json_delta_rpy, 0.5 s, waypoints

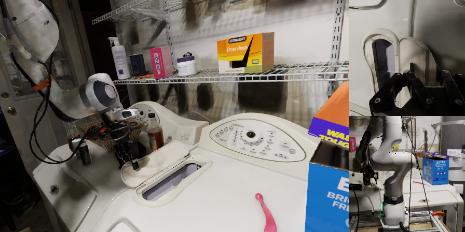R 460 137 43, 3 -30 -95, -9 95 -30, 45. Camera 202 -486 412, 58 76 -29, 76 -64 -13

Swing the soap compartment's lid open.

{"arm": {"position": {"x": 3.5, "y": 13.5, "z": -15.5}, "rotation": {"roll": -2.2, "pitch": 0.0, "yaw": -1.0}, "grip": 0.51}}
